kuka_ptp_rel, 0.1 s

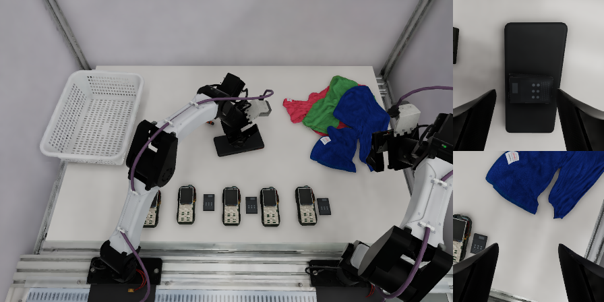R joints -32 69 63 -52 -31 -38, 272 -391 188, 66 20 -72, 27 -96 -2, 70. L joints -33 136 116 -46 20 37, 430 -11 46, 14 -49 -86, -96 -28 0, 70. Camera -171 11 964, 50 2 -86, 1 -100 -1

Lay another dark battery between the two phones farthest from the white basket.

R: GRIP(70.1)
L: PTP_REL {A1 0.08, A2 -0.01, A3 -0.12, A4 0.05, A5 0.02, A6 0.05}
L: GRIP(70.0)
